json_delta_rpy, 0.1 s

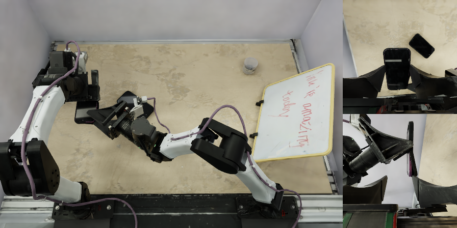R 260 261 173, 61 79 3, 4 1 -100, 76. L 354 308 158, 55 -6 -83, 1 -100 7, 75. Camera -157 11 957, 48 0 -88, 0 -100 0

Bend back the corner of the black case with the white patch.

{"right": {"grip": 0.88}, "left": {"grip": 0.66}}
